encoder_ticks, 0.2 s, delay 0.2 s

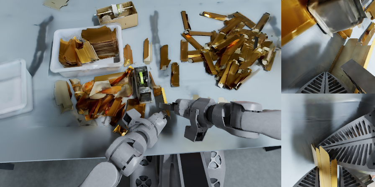R joints -21 -41 -94 -120 -53 0 51, 477 112 49, 41 46 -79, -13 88 45, 34. L joints 102 59 18 -132 -132 -7 40, 455 115 12, 58 -41 -70, 54 -44 71, 0. Camera 204 199 748, 42 2 -91, 3 -100 -1
1811,1587,979,688,1442,2042,2633,34,3214,2716,2251,546,551,1969,2506,0

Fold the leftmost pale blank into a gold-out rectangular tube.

1807,1590,977,690,1439,2033,2636,34,3214,2716,2252,547,550,1969,2509,0
